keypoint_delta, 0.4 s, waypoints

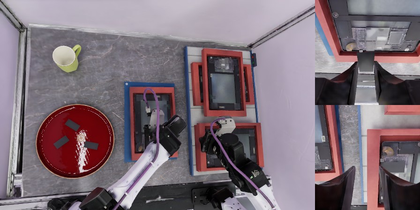R 386 748 -32, -1 83 56, 100 0 2, 39. L 167 814 -58, -1 100 3, 100 1 7, 25. Camera 900, 23 96 13, 97 -23 0

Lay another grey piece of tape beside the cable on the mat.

R500500500495500499504500499 L498506500493500500507500500
